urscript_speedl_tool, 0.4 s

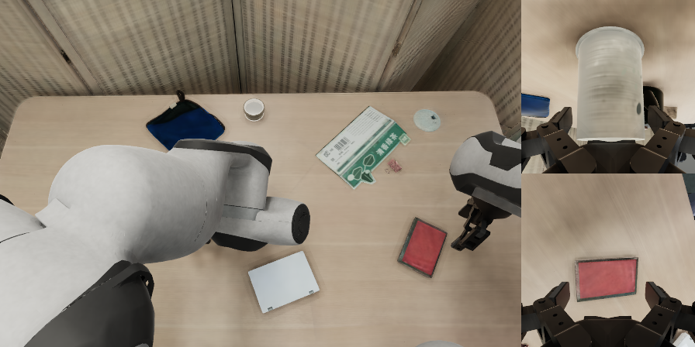R 416 763 219, -12 97 -21, -47 -25 -85, 85. L -173 813 283, -72 63 30, -38 1 -93, 85. Camera 880, -2 91 42, 100 2 0

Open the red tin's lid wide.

speedl(in_tool([0.000, 0.000, 0.000, 0.00, 0.00, 0.00]), a=5) # right
rq_move(0) # right
speedl(in_tool([-0.056, -0.003, -0.102, 0.02, 0.00, 0.00]), a=5) # left
rq_move(1) # left
